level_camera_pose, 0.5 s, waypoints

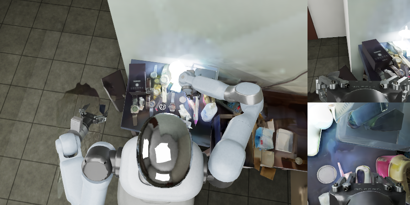R 269 1420 483, 31 95 -4, 95 -31 -9, 35. L -290 1191 362, 26 61 75, 95 0 -32, 103. Camera 1590, 0 95 31, 100 0 0
R567855371531595496595469491035 L428798341526561575595500468103

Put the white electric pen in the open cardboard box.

R563830371531595497595469491000
